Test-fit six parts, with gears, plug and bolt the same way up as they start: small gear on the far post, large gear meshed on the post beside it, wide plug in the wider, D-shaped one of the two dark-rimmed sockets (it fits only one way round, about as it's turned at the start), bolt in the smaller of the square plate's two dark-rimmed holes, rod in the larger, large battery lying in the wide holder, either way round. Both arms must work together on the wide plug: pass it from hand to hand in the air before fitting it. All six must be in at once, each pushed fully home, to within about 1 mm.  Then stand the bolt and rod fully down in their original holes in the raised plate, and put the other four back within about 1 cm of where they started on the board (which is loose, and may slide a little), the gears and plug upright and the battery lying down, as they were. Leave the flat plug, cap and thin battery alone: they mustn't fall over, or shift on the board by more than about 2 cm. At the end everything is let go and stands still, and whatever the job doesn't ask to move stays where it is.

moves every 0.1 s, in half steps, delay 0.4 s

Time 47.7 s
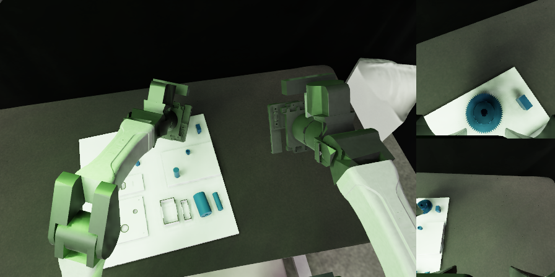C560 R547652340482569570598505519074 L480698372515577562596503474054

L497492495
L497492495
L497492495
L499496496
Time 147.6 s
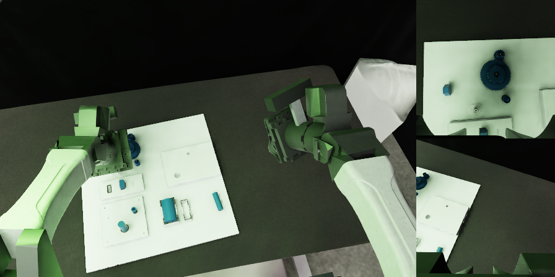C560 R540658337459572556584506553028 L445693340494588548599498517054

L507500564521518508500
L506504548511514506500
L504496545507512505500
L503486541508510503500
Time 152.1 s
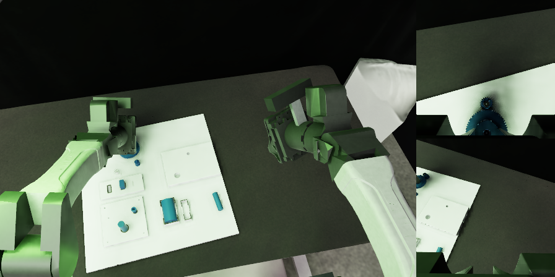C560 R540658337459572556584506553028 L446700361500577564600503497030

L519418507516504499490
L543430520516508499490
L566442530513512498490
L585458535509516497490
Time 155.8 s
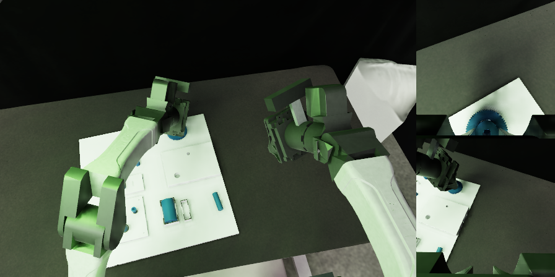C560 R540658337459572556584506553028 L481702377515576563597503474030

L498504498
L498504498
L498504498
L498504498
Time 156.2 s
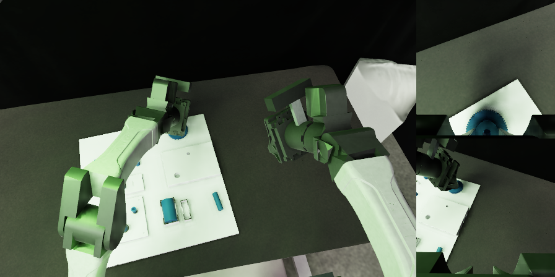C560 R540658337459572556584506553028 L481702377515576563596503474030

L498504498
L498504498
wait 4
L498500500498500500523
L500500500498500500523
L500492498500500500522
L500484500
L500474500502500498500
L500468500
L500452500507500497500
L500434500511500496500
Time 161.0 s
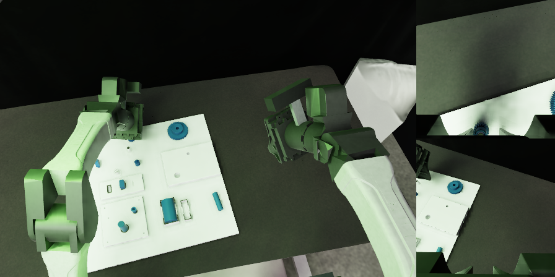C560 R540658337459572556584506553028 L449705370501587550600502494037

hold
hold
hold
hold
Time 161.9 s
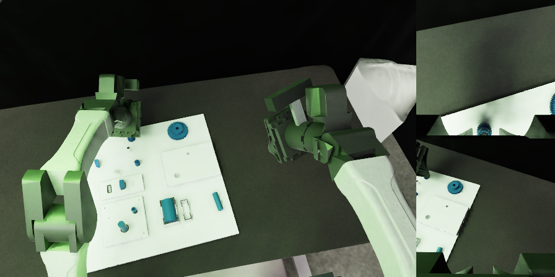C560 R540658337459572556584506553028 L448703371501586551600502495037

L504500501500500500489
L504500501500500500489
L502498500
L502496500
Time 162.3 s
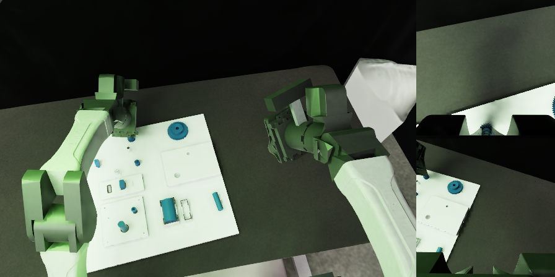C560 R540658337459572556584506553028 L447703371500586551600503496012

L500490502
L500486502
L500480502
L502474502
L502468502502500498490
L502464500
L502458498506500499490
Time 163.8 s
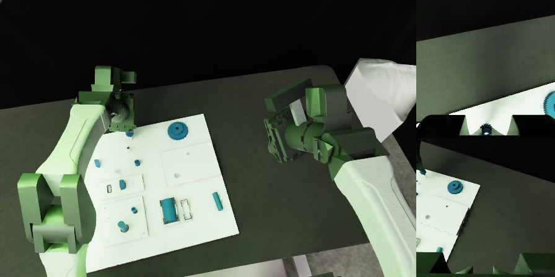C560 R540658337459572556584506553028 L447695371500586552600503496012

L569484490511514498490
L562486495511512498490
L543482497511508498490
L533490500509506497490
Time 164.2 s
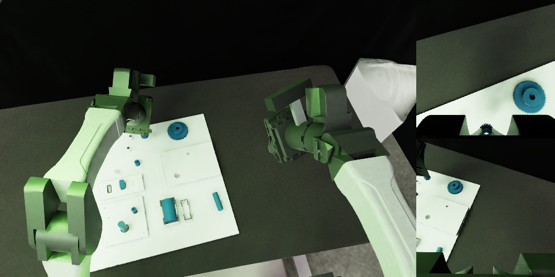C560 R540658337459572556584506553028 L461693367505585553599503485012

L524500500504504499490
L516500501
L510508500502502498490
L508518501500502500490
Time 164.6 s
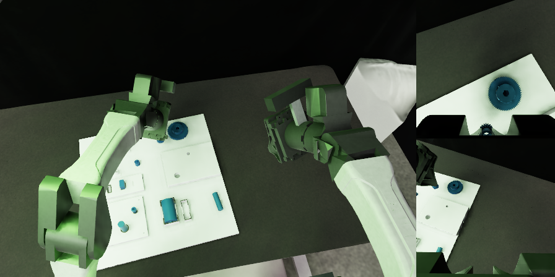C560 R540658337459572556584506553028 L471695365509585552598503478012

L506518501
L504526501496500499490
L504526501
L504524501498500500490
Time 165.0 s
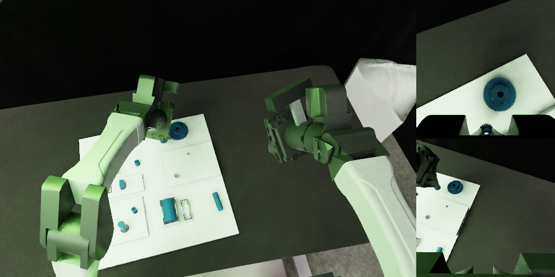C560 R540658337459572556584506553028 L472696366510584553597503477012

L506520503498500500490
L506516503
L506514503
L505510505500500500490
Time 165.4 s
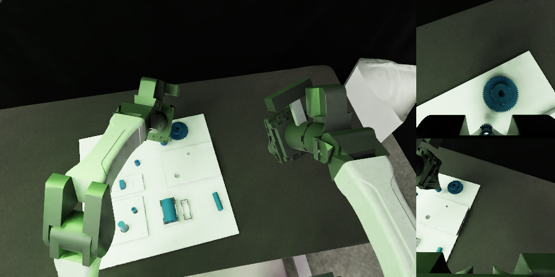C560 R540658337459572556584506553028 L472699365509586551597503477012

L505508505
L505506505
L506504503
L506500503
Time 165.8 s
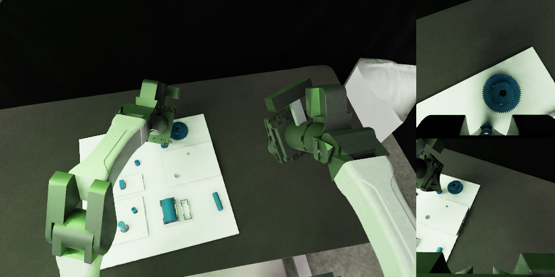C560 R540658337459572556584506553028 L472702365509587549597503477012

L506500503
L504498503
L501500504
hold
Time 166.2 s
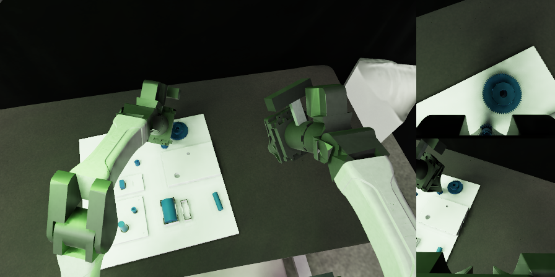C560 R540658337459572556584506553028 L472703365509587549597503477012

hold
hold
hold
hold
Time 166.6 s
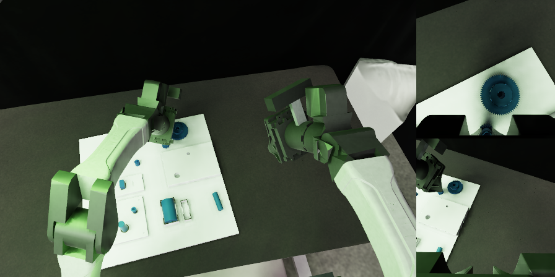C560 R540658337459572556584506553028 L473702365509586550597503477012

hold
L498500498498500500523
L498500498498500500523
L500492498500500500522
L500486498
L500480498502500500500
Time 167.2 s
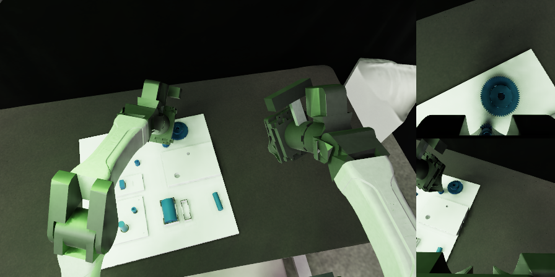C560 R540658337459572556584506553028 L473702366509586550597503477013

L500472498504500499500
L500454498509500497500
L498434498511500498500
L491412494517500497500
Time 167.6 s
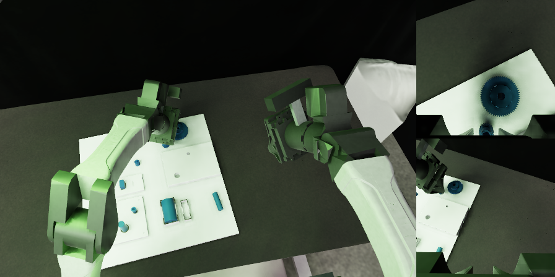C560 R540658337459572556584506553028 L473702366509586550597503477035

L483388491521500496500
L465384478521500496500
L452392471521500496500
L450418475517500497500
R498500500 L440436469513500496500
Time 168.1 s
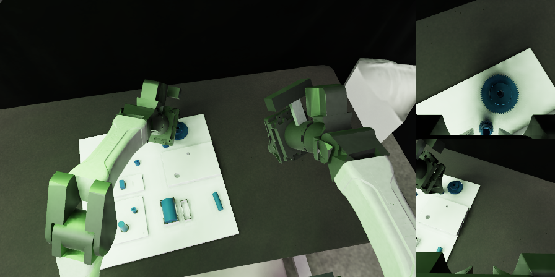C560 R540658337459572556584506553028 L473700364509586551597503477035

R496502499 L439444465513502498500
R496502499 L437444452511502498500
R496502499 L457444470513504498500
R487506496498502498519 L456438474514504499500
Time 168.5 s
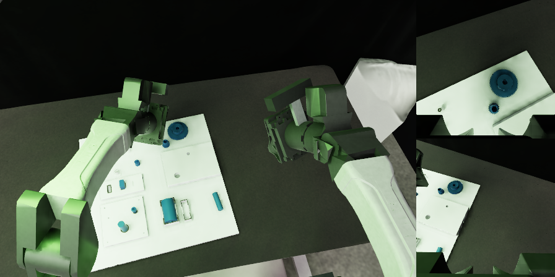C560 R540658337459572556584506553028 L466688360510582556598502480035

R475512492494504497519 L453440469514506499500
R468516488492504497511 L439444453513504498500
R473514489494504499500 L450448463512504500500
R468522488491508496500 L449446465512504500500
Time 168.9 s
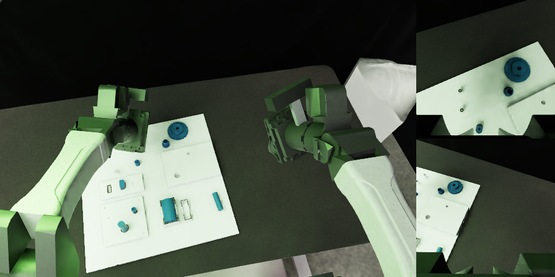C560 R540658337459572556584506553033 L457685353509582557598502482035

R456528482489510496500 L450446461512506500500
R441536477485510495500 L442448447510506500500
R454532482487512496500 L451454455510506500500
R456534482487516496500 L450452452508504499500
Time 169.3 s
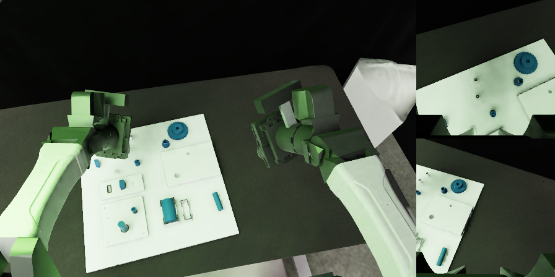C560 R535659335460573555585506553048 L448681347509580559599502483035

R451534479487518496500 L451458447506506499500
R437538475485516495500 L444458437504506499500
R449530479487514496500 L453464445504506501500
R450526483489516496500 L455462445504506501500
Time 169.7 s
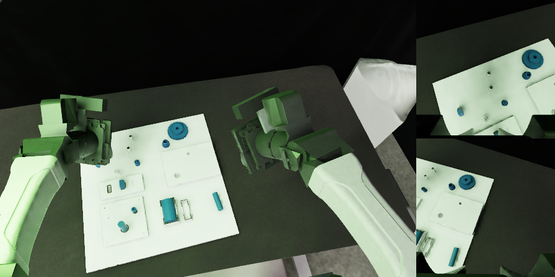C560 R526663332462577551585508551048 L439676342508578562599502484035

R446520484488518498500 L458464442504508501500
R436522481488518498500 L449462432504508501500
R447520478488514498500 L458466442504506501500
R449524477487516496500 L460464442504508501500
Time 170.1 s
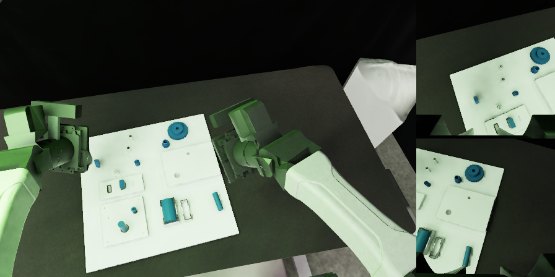C560 R517669328467582546588509548048 L429671335508576564599502486035

R447524476487516496500 L460466440502510498500
R437526477487518494500 L453464433502508498500
R448522474489514496500 L461464444504506501500
R448524472487514496500 L468456452508508503500
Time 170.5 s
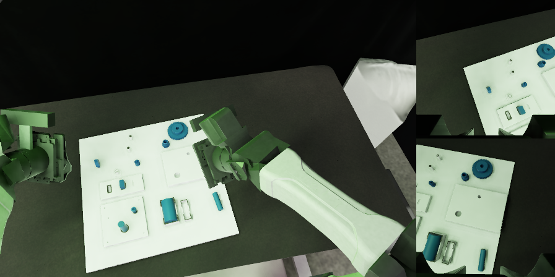C560 R506673325471586543590510542048 L418667328507575566599502488035

R446526472485516495500 L469452456509510504500
R432530472483516493500 L464446453510510502500
R425536464483516495500 L463448457509508504500
R428538461483516495500 L478454466509508504500
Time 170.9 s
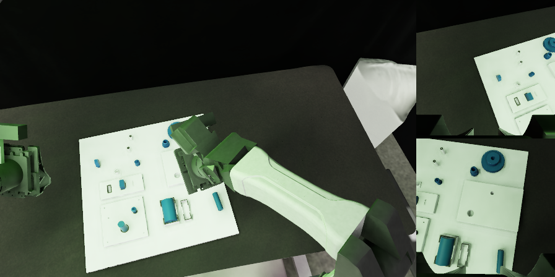C560 R497677322474588539592510537048 L410666320507576565599500489035

R445530466485516495500 L496462477508510503500
R454530474487514496500 L505468483506510501500
R461532477487512496500 L506468489508508503500
R476524484491510496500 L505470493508506503500
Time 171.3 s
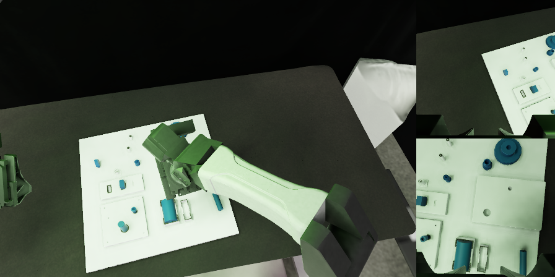C560 R484683318478592533595511530048 L402662314508574566599500489035

R486530485491506492500 L507472495508504503500
R492532486491504492500 L507472493506504503500
R494524489493502493500 L505472495506504503500
R496528489493500493500 L503474494505502505500
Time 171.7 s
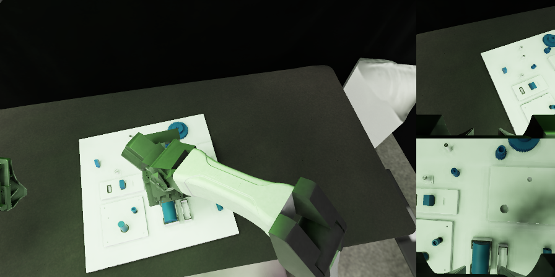C560 R477688316481594529596512525048 L402662313510574566599499486035

R498526489493500493500 L503480496506502503500
R495524491495500493500 L502490498
R495520491495500495500
R495516491495500495500
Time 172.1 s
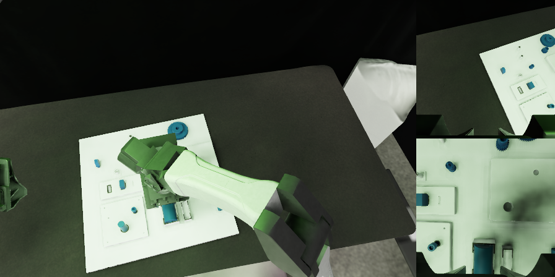C560 R476692315485595527597509522048 L402660312511574567599499485035

R495516491497500495500 L498504500
R495518491495500495500
R497518491495498495500
R497518491495498495500
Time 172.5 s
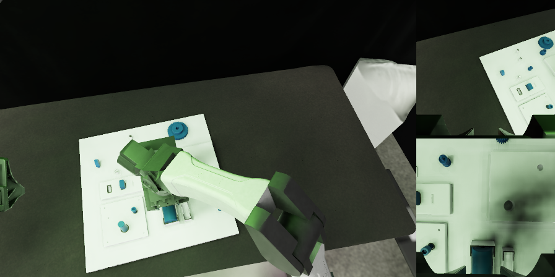C560 R477695315487596525597507522048 L403658312510572569599501484035

R495514491497498495500
R495510493
R495506493
R495504493
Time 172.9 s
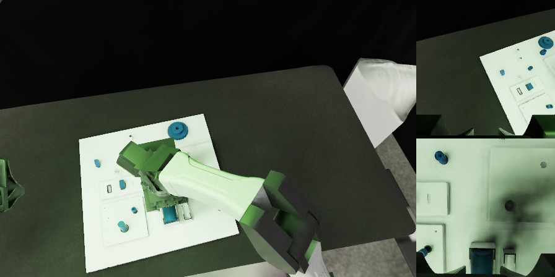C560 R477698315489596524597506522048 L403658312510572568599501484035

R495504493
R495504493
R497504493
R501502494
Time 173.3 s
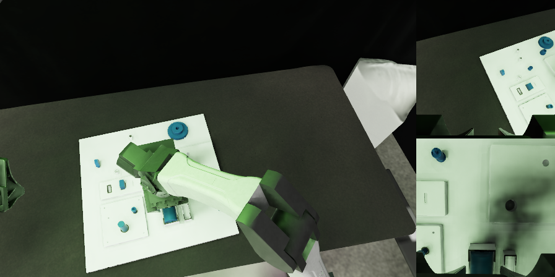C560 R477699315490597523597505522048 L403658312510572568599501484035

hold
hold
hold
hold
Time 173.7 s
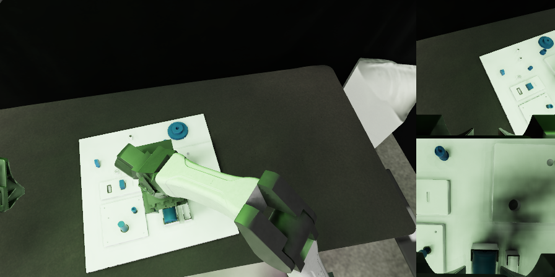C560 R476699314490597523597505523048 L403658312510572568599500484035

hold
R500500502500500500460
R498500502500500500460
R500500502500500500465
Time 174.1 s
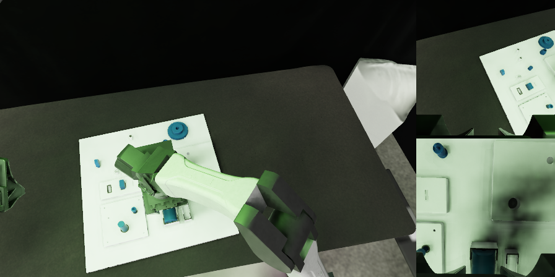C560 R476699314490597523597504523048 L403658312510572568599500484035

R500502500500500500472
R500500500500500500472
R500500500500500500472
R500498500
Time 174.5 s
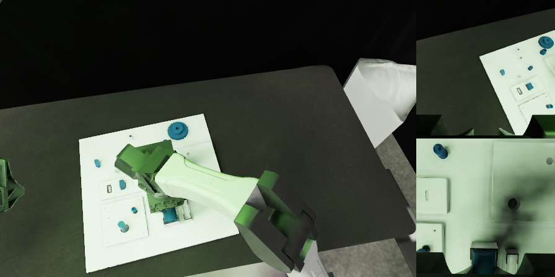C560 R476699314490597523597504523028 L403658312510572568599500484035

R498496500
R498490502
R498484502
R498478502
R498474502
R498468502
R500464502502500502490
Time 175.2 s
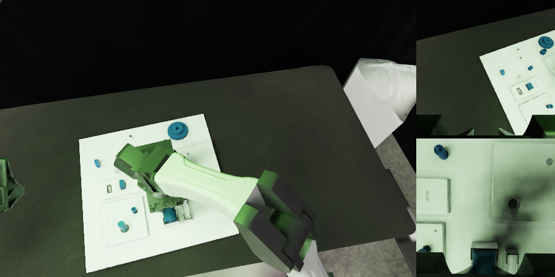C560 R476698314491597523597504523028 L403658312510572568599500484035

R500458500503500505490
R502452500507500507490
R506442501508500512490
R509430504511500516490
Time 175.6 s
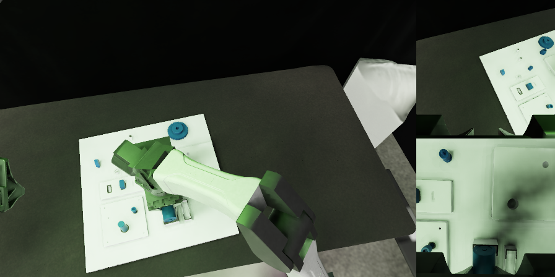C560 R475695314491597522597504523028 L403658312510572568599500484035

R531434508513498519490
R551448511515494517490
R570476517514490515490
R580494528514488513490
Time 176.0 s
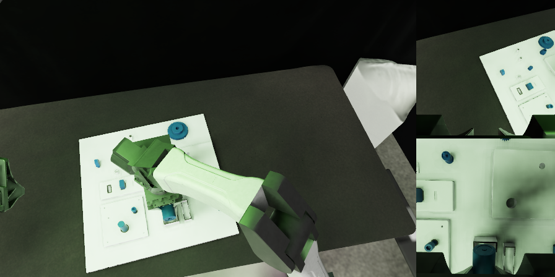C560 R476692314490597523597505523028 L403658312510572568599500484035

R560498529512488512490
R550502527511486508490
R538504525511484508490
R529502517509486508490
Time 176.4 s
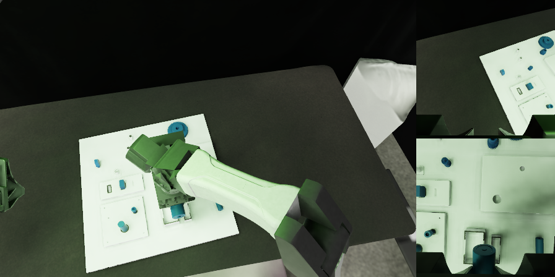C560 R484687313484595527597509524028 L403658312510572568599500484035

R528508513504490503490
R520512514502490500490
R512508510502492500490
R511516504498494498490
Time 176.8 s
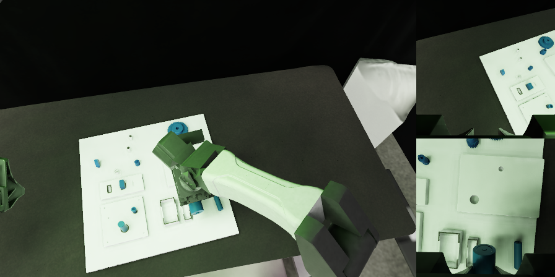C560 R495691317483594528595509529028 L403658312510572568599500484035

R508524501495496495490
R508524501495496495490
R508524501495496495490
R506518503496498497490
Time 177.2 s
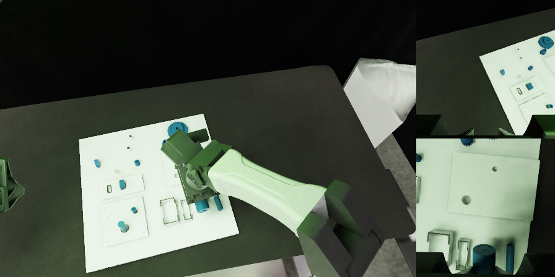C560 R496691318483594528595508531028 L403658312510572568599500484035

R504516503496498497490
R503518505494498497490
R503518505494498497490
R501510506
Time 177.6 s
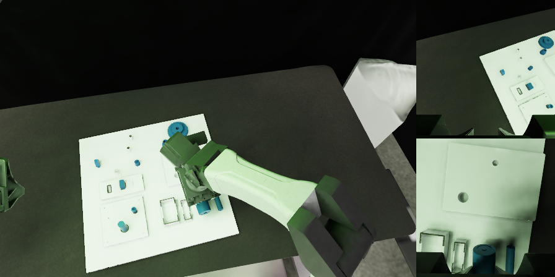C560 R497695318486596525595506532028 L403658312510572568599500484035

R501504506
R501500506500498500490
R501500508
R501498508
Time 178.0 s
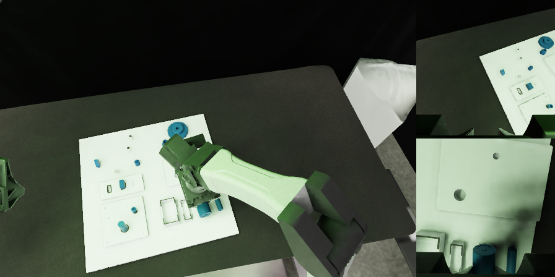C560 R497699317489597522595504532028 L403658312510572568599500484035

R503500507
R503500505
R503500505
R503500505
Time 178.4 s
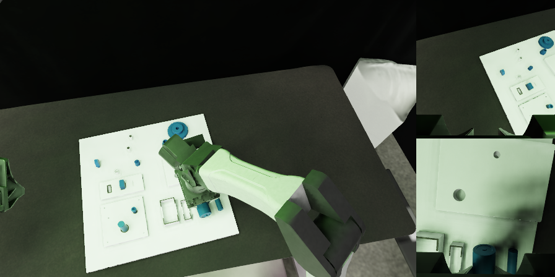C560 R497699317489597522595504532028 L403658312510572568599500484035

R503500505
R501498504
hold
hold
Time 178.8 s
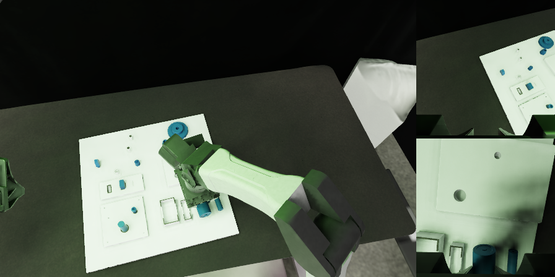C560 R497699318489597522595504532028 L403658312510572568599500484035

hold
hold
hold
R498498500500500500517
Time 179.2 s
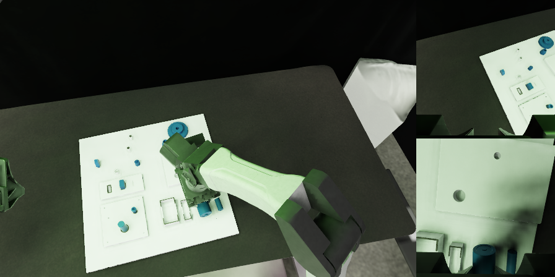C560 R497699318488597521594504533028 L403658312510572568599500484035

R498498500500500500517
R498492500502500502517
R500486498504500503500
R502480498505500505500
R502474498505500505500
R500456498510500510500
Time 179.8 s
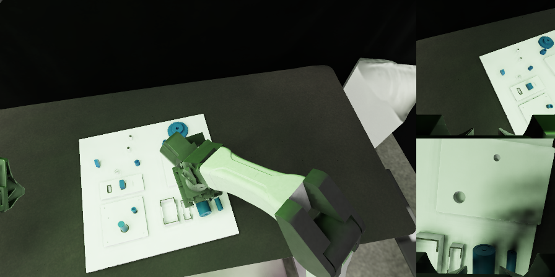C560 R497699318488597522594505533046 L403658312510572568599500484035

R498438498514500515500
R484430501519502518500
R469434503522502516500
R446458507524506512487
R421472512526508513487
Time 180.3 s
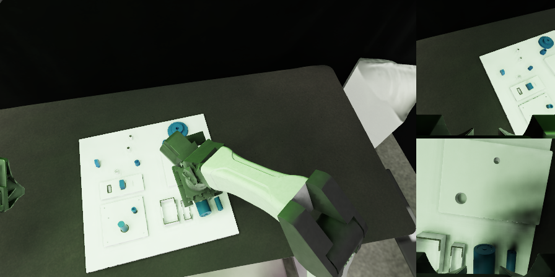C560 R496695319485596524594507533045 L403658312510572568599500484035

R416478516524508514500
R412490525524512512505
R416500528523514510500
R412504529525516510500
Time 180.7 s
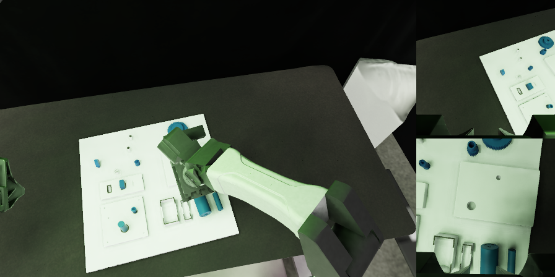C560 R493688320481592533594508533032 L403658312510572568599500484035

R433500521519512509500
R431496520521512510500
R426494526523514510500
R412496529525514510500
